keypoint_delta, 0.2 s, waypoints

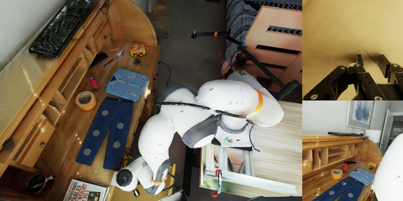R -102 1117 124, 2 100 3, 54 1 -84, 33. Camera 1109, 0 85 53, 100 0 0

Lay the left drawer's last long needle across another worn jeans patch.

R504507495491501497499500491
